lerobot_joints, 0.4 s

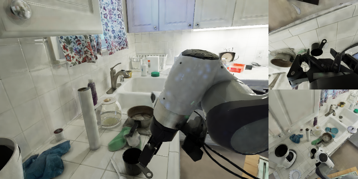R joints 6 -27 34 -155 11 150 23, 375 266 103, 34 6 -94, -16 99 1, 83. Camera 160 547 469, 64 -68 -36, -74 -67 -6
{"j1.pos": 6.0, "j2.pos": -27.2, "j3.pos": 34.3, "j4.pos": -155.2, "j5.pos": 10.6, "j6.pos": 150.1, "j7.pos": 22.8, "grip.pos": 100}

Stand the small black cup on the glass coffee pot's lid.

{"j1.pos": 1.9, "j2.pos": -24.7, "j3.pos": 38.8, "j4.pos": -156.8, "j5.pos": 7.4, "j6.pos": 157.4, "j7.pos": 27.1, "grip.pos": 100}
